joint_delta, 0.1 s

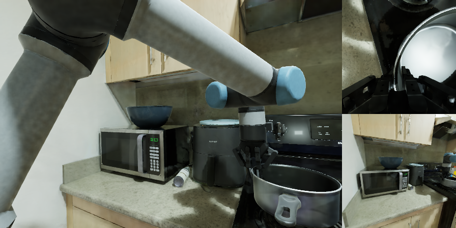R joints -221 -64 83 -110 -92 -23, 583 -334 113, -1 -4 -100, -30 -95 4, 10. Camera 5 -292 308, 92 38 0, 38 -92 -3

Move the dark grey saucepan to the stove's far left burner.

R509525468506506343491
